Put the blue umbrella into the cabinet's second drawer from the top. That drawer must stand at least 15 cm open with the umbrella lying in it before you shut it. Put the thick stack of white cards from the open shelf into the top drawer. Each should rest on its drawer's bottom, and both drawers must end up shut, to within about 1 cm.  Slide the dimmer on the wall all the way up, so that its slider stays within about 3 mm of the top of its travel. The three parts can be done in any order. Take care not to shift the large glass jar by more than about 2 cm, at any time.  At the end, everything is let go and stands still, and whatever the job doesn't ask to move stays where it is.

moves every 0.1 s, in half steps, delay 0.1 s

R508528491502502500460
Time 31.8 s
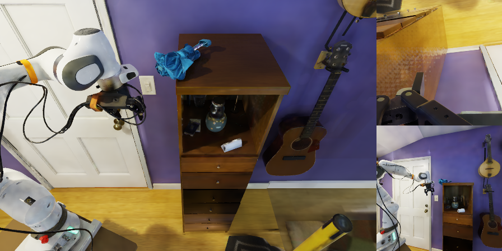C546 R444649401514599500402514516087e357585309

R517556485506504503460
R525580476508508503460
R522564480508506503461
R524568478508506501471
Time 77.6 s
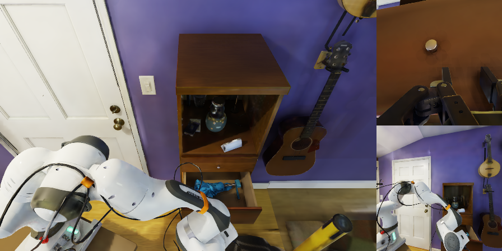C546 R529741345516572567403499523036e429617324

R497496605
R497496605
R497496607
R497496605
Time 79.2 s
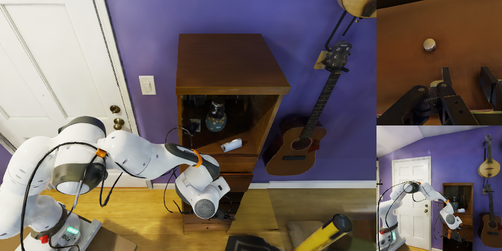C546 R528740385516572567403499524036e429616339

R503500537
R504500535
R505500529
R506500523
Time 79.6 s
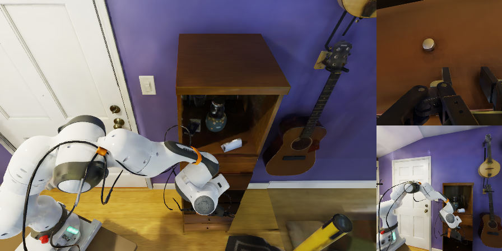C546 R528740388516573567403499524036e429616340

R507500520
R507500516
R508500514
R506500511
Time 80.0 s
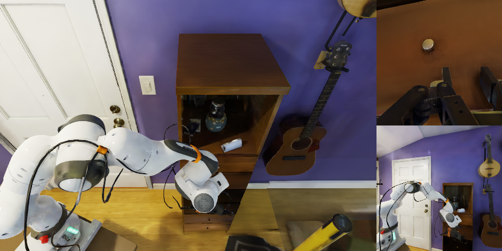C546 R528740390516573566403499524036e428616341

R504500511
R502498511
R500498510
R500498510
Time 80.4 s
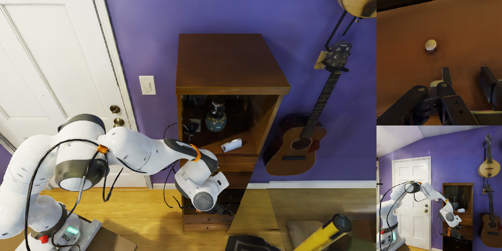C546 R528740390517574565403500525036e428615341

R500498510
R500498510
R500498510
R500498510
R500498510
R502474478
R504450444
R513410431
R517382420
R516372432502496500500
R515374450504496501500
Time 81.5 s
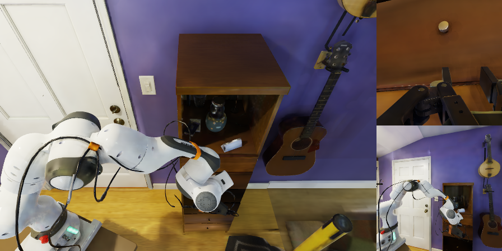C546 R532729386519572566404501527036e425612340

R506414479508494501500
R499456496508494501500
R493490503508494501500
R494506501506496501500
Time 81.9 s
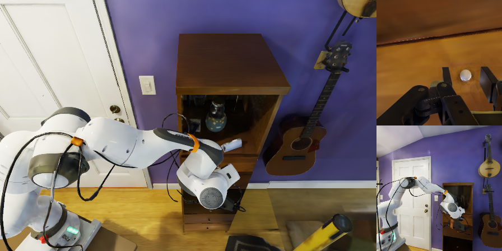C546 R535713386520569570404501527036e421607338

R496510501506496501500
R499514496
R503518494
R505520493
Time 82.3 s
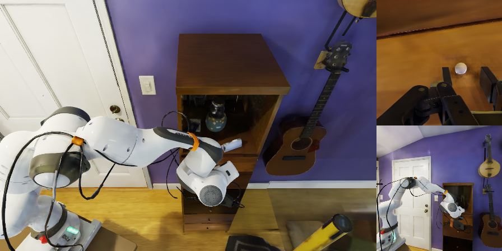C546 R534713390519567571403500526036e421607339

R507522493
R509522496
R509520496
R507518495
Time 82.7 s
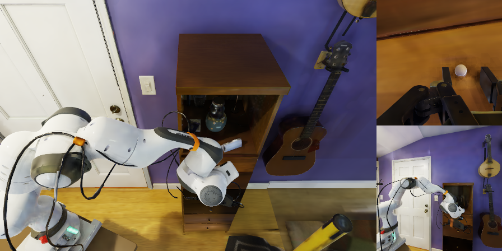C546 R535714390519567572403500526036e421607339

R507516497
R505516497
R505516497
R505514497
R503510496
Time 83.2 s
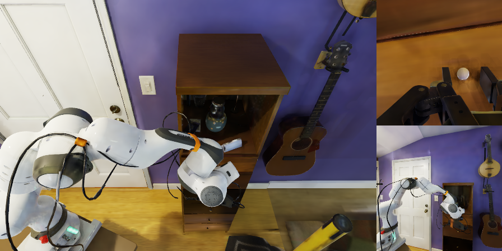C546 R535715390519567571403500526036e422608339

R501506496
hold
R499498496
R497496495
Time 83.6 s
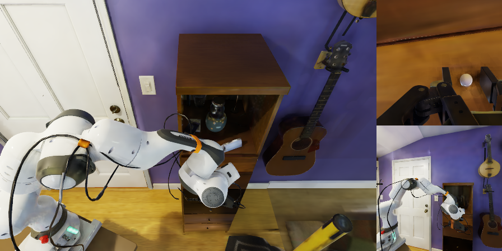C546 R536716390519567572403500525036e423609339

R497496495
R497496495
R497496495
R499498496
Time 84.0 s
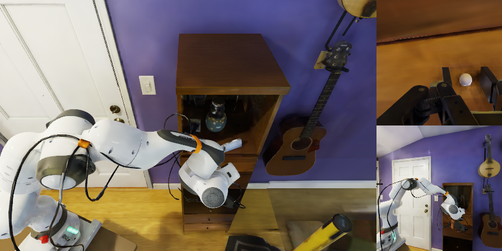C546 R536716390518567572403500525036e423609339

R499498496
R499498496
R499498496
R501498496498502500464
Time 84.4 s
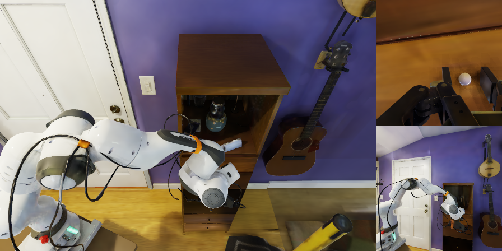C546 R535716390518567572403500524036e423609339

R501498496498502500464
R501498496498502500467
R499500496498502500477
R501500496498502500486
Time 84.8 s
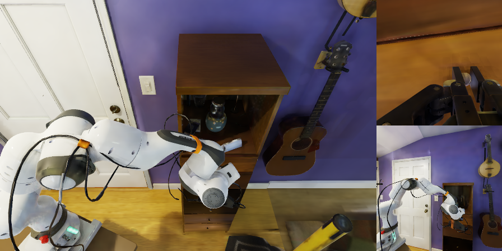C546 R535716390518567572403500524014e423609339

R501500496498502500486
R501500496498502500486
R501500496
R501500496
R501500496
R501500496
R500500476
R500500455
R501500427
R500500400
R501500382
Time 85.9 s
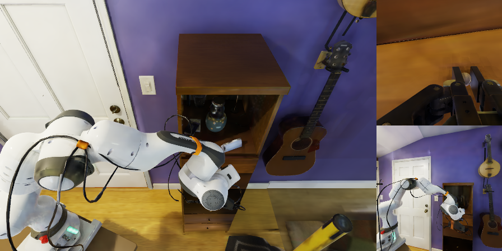C546 R536716387519567572403500525014e423609337

R501500396
R501500396
R500500398
R501500394
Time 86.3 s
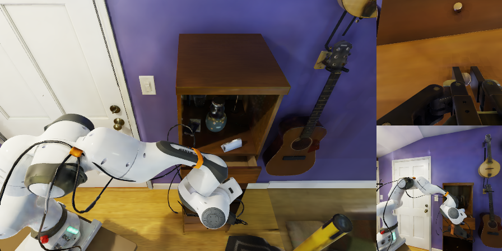C546 R536716373520567572403500526014e423608333

R500500411
R501500407
R501500405
R500500398
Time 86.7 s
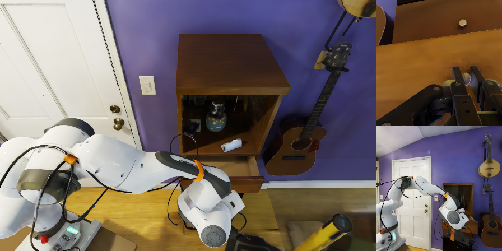C546 R536716361521567571404501527014e422608329

R501500415502494502490
R500500413502492502490
R500500411502492502490
R501500407502492502490
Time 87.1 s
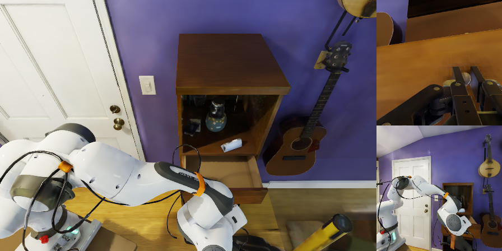C546 R536716348521568570404501528014e422608325

R501500419502492502490
R501500425504492503490
R500500433504492503490
R501500441504492503490
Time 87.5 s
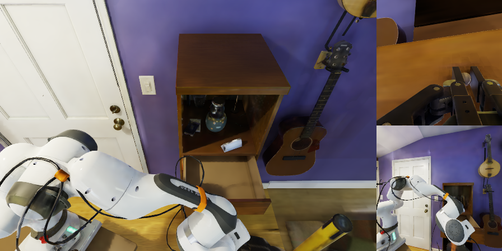C546 R536716338522568570404501528014e423610322

R501500449504492503490
R500500457504492503490
R500500465504492503490
R501500470504492503490
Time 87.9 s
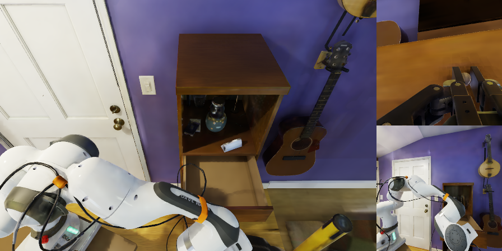C546 R536716330522568570404501528014e424611319

R501500472504492503490
R501500472502492502490
R501500472502492502490
R500500476502492502490
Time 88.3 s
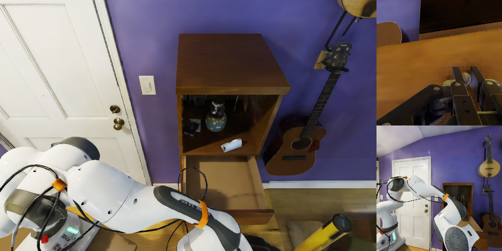C546 R536716327521568570404501528014e424612318

R502500480502492502490
R501500486502492502490
R500500488502492502490
R500500490502492502490
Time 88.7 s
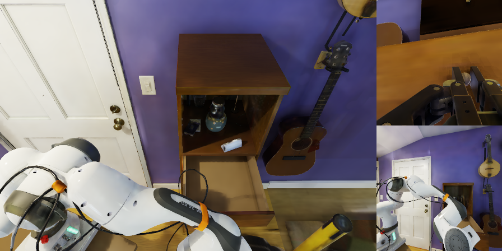C546 R536716326521568570404501528014e424612317

R500500490502492502490
R500500490502492500490
R501500494502494500490
hold
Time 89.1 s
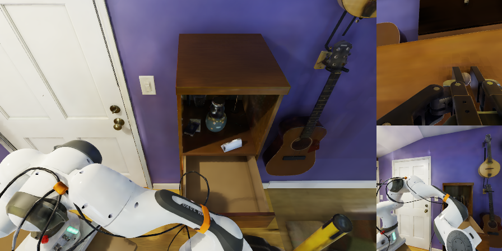C546 R536716324519568571403500526014e425613317

hold
hold
hold
hold
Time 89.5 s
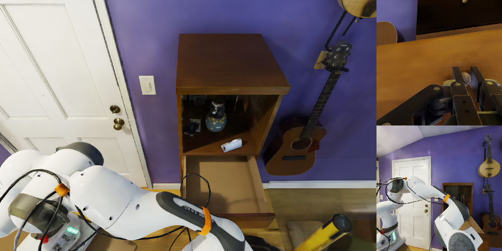C546 R536716324518567572403500525014e426614316

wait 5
R501500504500502500520
R501500504500502500520
R501500504500502500520
R499502504500502500512
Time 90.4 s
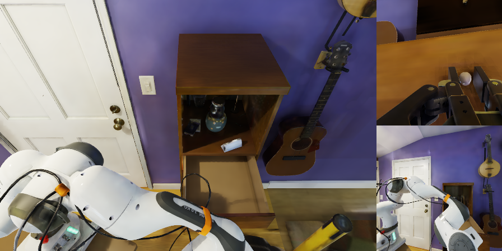C546 R536716324518567572403500524022e426614316

R499504504
R499504504
R499504504
R497504504
R497502504
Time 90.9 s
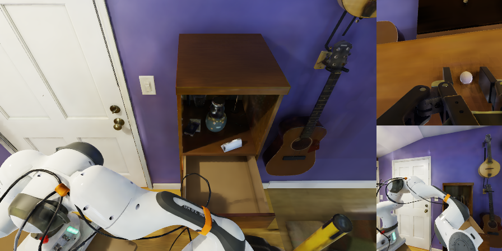C546 R536716324518567572403500524034e426614316

R497502504
hold
R497498504
R499462494502502500526
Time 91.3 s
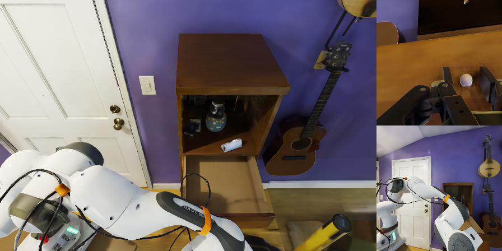C546 R536716324519567572403500525034e426614316

R499426484502504500526
R508386499502512500523
R516358515502518502514
R515354539502522502505
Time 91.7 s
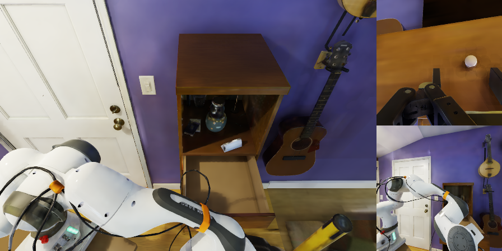C546 R538708324522567571404501528057e423611317

R513364561501524504500
R506398578501524504500
R499426583502522502500
R492450576504520503500
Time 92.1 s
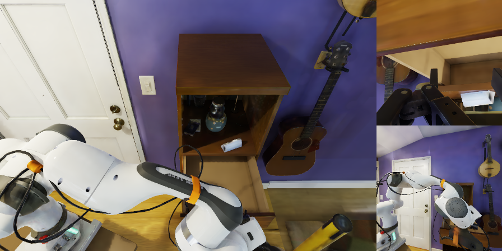C546 R543688333529566569408502538060e416603322

R488466575504520503500
R488472577506518503500
R488474579504518501500
R489476585504518501500
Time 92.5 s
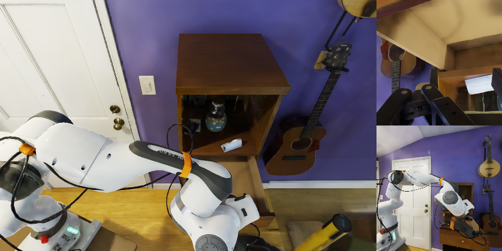C546 R543683346535565567411501546060e411598327

R490478588504518499500
R490478590504516499500
R490482588504516499500
R492484588504516501500
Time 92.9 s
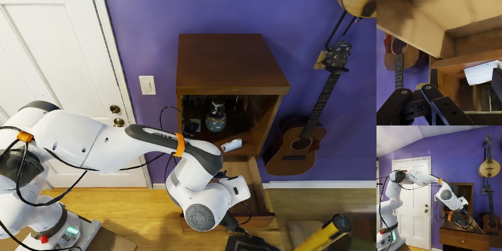C546 R543681361542563566415501553060e407595332

R494484586504516499500
R496486566504512501500
R496486566504512499500
R500486569504512499500
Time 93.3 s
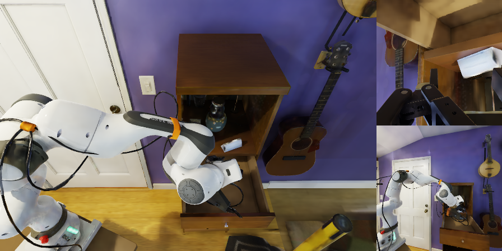C546 R542680374546561564419501558060e405594337

R501486575504514499500
R500488565504510499500
R501488559504510499500
R504488547504508499500
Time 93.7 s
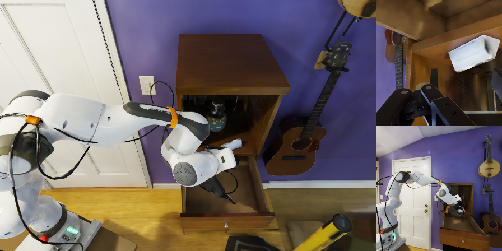C546 R542680386550560562422501562060e404593340

R507488538504508499500
R508490534502508500500
R509492528502506500500
R510492524
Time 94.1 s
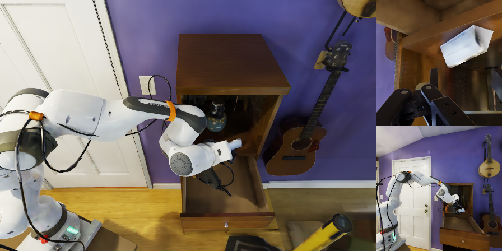C546 R541679392553559561424500565060e404593342

R511492520502504498500
R513492519
R515494519502504498500
R514494521
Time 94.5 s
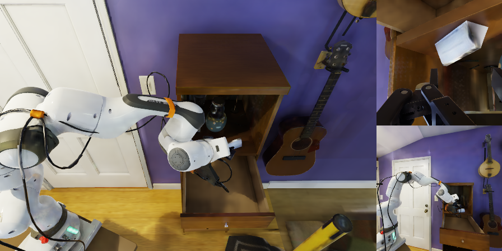C546 R541679396554559561425500566060e403593343

R516494515
R517494509
R519496506
R520496504
